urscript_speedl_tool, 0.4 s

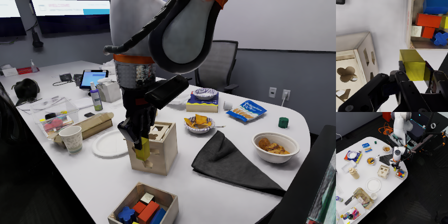R -94 283 430, -7 100 4, -48 0 -88, 29. Camera 483, -3 42 91, 100 8 0

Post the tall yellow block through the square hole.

speedl(in_tool([-0.046, -0.108, -0.026, -0.02, -0.08, -0.08]), a=5)
rq_move(252)
